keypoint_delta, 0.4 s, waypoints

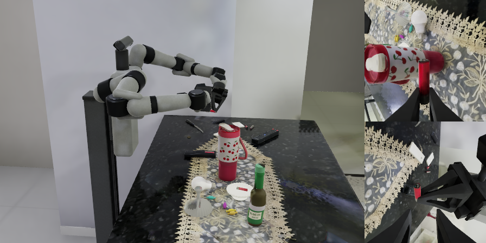R 99 505 1602, 17 51 84, 8 -86 50, 24. L 148 554 1673, -18 64 -75, -26 71 66, 9. Camera 800, 0 34 94, 100 0 0

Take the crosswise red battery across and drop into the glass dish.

R504515512497503499499495503 L491487484497494495492498501
